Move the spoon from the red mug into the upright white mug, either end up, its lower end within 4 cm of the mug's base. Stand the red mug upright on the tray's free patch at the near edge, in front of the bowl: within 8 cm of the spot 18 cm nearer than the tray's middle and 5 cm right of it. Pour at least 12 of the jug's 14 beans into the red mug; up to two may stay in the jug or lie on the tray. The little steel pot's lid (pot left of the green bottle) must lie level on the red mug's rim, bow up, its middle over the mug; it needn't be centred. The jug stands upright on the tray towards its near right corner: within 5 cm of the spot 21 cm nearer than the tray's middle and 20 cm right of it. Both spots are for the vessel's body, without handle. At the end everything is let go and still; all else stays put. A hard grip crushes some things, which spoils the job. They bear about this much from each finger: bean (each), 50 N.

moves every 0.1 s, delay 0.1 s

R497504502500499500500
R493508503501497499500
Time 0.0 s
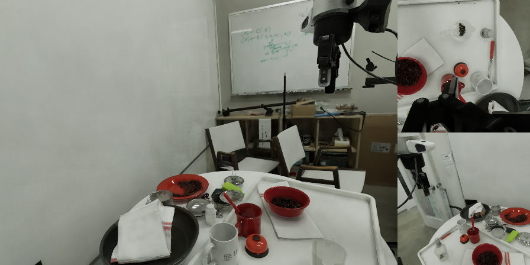C514 R573515375485597479438474426084e670441308

R484518508501494498500
R475526513503491497500
R477523514503491497500
R473526517503490496500
R471527520504488496500
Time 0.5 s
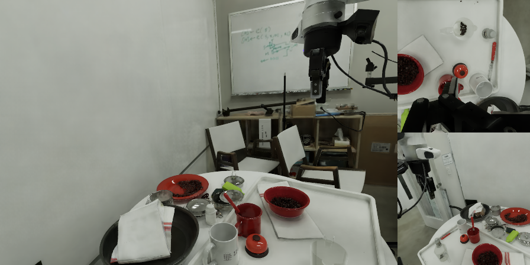C514 R569522376488597478442476422084e664440311

R469529522505487496500
R466532523505486495500
R465533523505486495500
R465533524505486495500
R465533524505486495500
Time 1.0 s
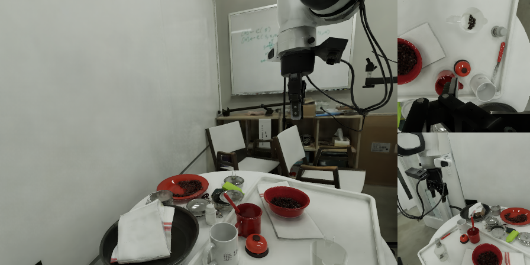C514 R559534382496598480452481414084e651441320

R465533525505486495500
R465532524505486495500
R464532524504486495500
R463532524504486495500
R463532524504486496500
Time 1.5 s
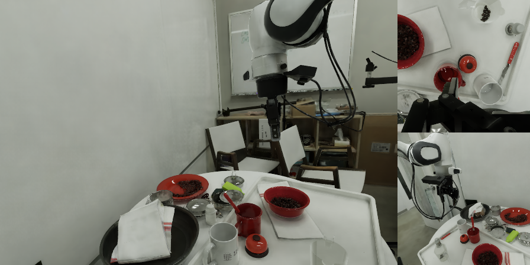C514 R548547387505599484464487408084e635446328

R463533525505486496500
R463534525505486496500
R463533524505486496500
R463533524505486496500
R462533524504486496500
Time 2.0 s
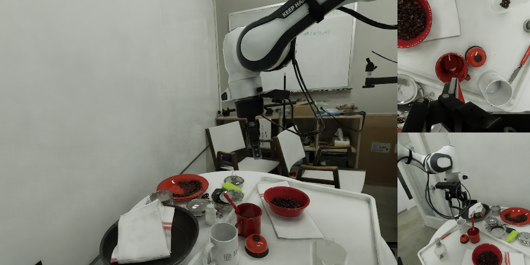C514 R537560394512599489478491403084e621455335

R463533524504486496500
R462533525504486495500
R464532524504486495500
R467528522504487495500
R474521518503489495500
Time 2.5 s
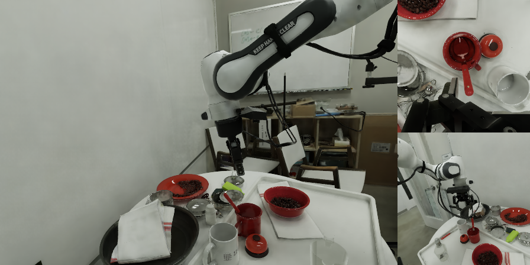C514 R525573400518598495492496400084e608467341

R478516515502491496500
R482512513502492496500
R484509512502493497500
R487507511502493497500
R489506509501494497500
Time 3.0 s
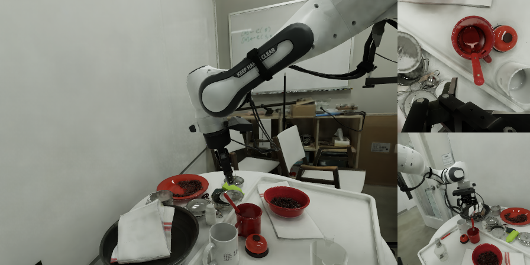C514 R518581404521598499501499400084e600477344

R491505508501495497500
R491504508501495497500
R492504508501495497500
R492504507501495498500
R494502506501496498500
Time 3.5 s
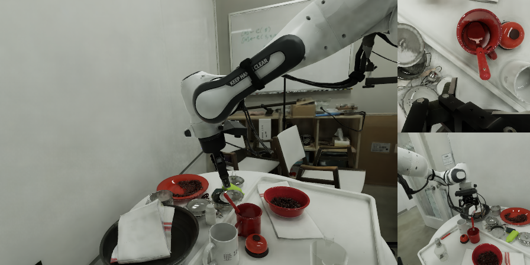C514 R515584406523597500505499400084e597482345

R496500505501497498500
R498498504501497498500
R499496503501497498500
R500496503501497498500
R500496503501497498500
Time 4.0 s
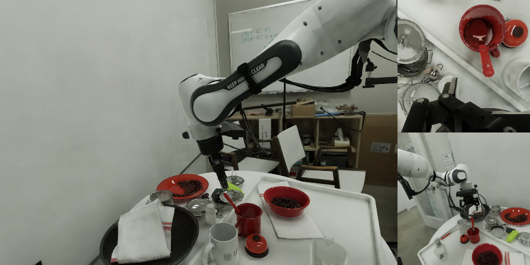C514 R514585407523597501506500400084e596485346

R500497502
hold
hold
hold
hold
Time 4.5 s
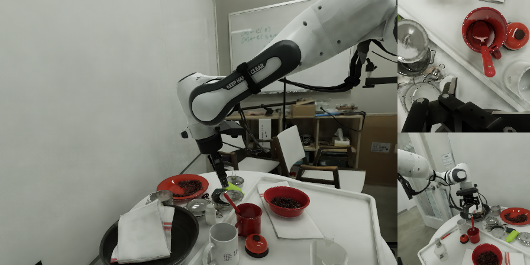C514 R514584407525597502508500400084e596486346

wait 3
R500506499
R500512498
R502526498500500501483
R504538498500500501483
R505541500500500501473
R507540500500500501482
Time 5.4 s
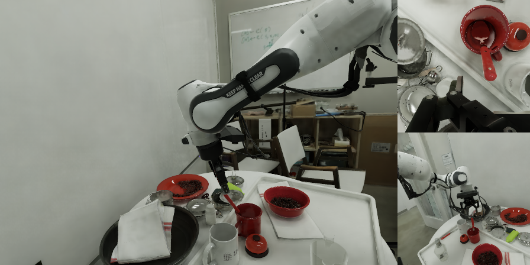C514 R514590406526597502509499400068e595488346

R506531501501501502490
R505522502
R504512502
R503505502
R502501502501501502460
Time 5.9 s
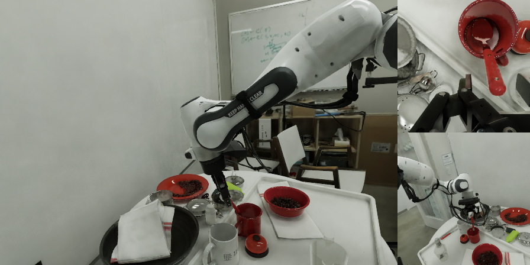C514 R516600406526597501509499400054e594491347

R502499501501501502460
R502499501501501502460
R502499501501501502460
R502499501501501502467
R502499501501501502476
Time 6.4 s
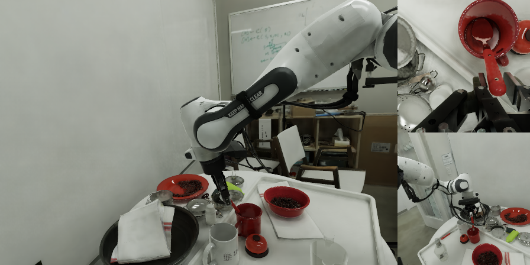C514 R516600406526597502509499400021e594491347

R503499501501501502483
R503499500500501502483
R503493500500501502483
R503488499500501503490
R503471498499501506490
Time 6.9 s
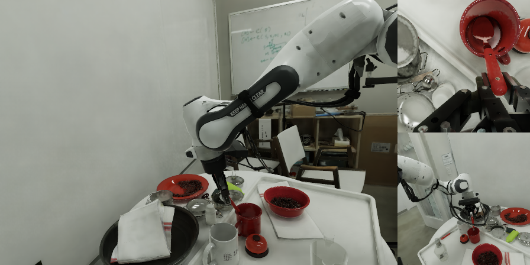C514 R516600407524597502509500400018e594490347

R502456497498501510490
R503440495497501513490
R505430492496500516490
R507429489495499516490
R508433488494499516490
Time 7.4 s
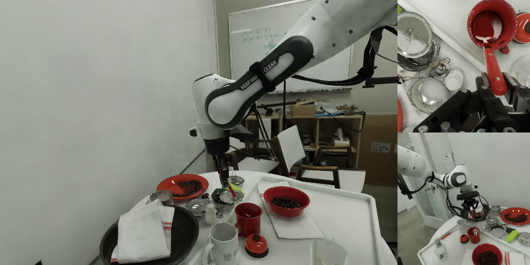C514 R515584410510599504508503400018e602476346

R508449488495499512490
R506464489495499509490
R503482490496499506490
R499493492496499504490
R497499494497499503490
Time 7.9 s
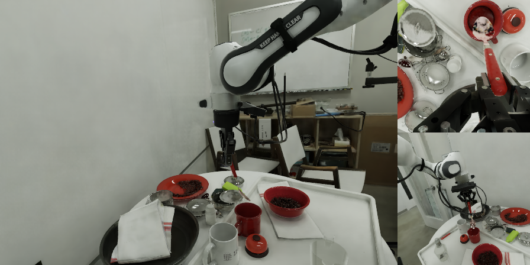C514 R518567408498600502507502400018e613463342

R496500495497499502490
R495499496497499502490
R495497497497499502490
R496497498498499502490
R497497500
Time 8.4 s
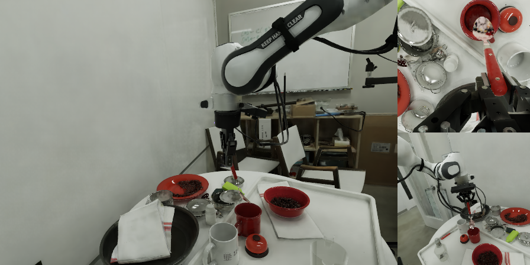C514 R518567407497600501508501400018e613462342

R497498500
R498499500
R498499500
hold
hold
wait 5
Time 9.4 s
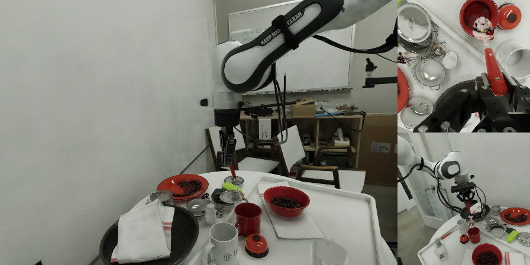C514 R517566406495600500509500400018e613462342

R497500496
R493499492
R484497481
R477495472
R472493464
R470493461500502498490
R478495472500503498490
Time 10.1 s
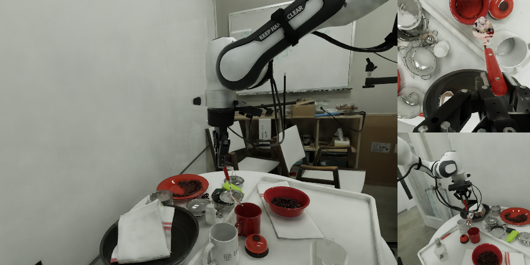C514 R510564398494600499511500401018e612462340

R479496474500503497490
R478497475500504497490
R482500481501504497490
R478501477501503497490
R475503473501503497490
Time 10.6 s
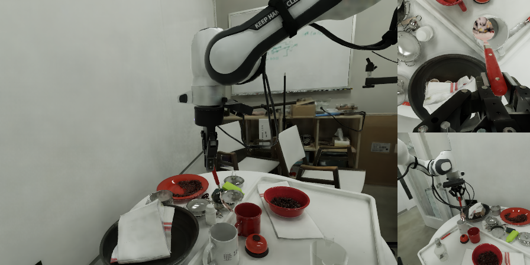C514 R501561387493600498511499401018e609463337

R481503481502503497490
R485515487502503497490
R490526493502503497490
R496539499502503497490
R497547502503503498490
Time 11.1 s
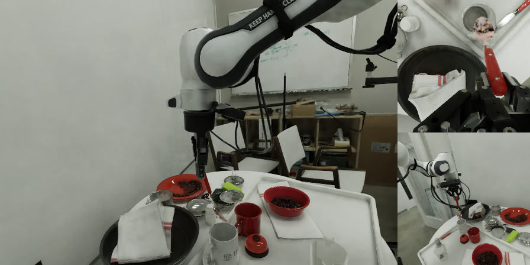C514 R496563379494600497511498401018e605466335

R499552504503503499490
R502551504503503499490
R505546503503502499490
R505531503503502499490
R505525503503502499490
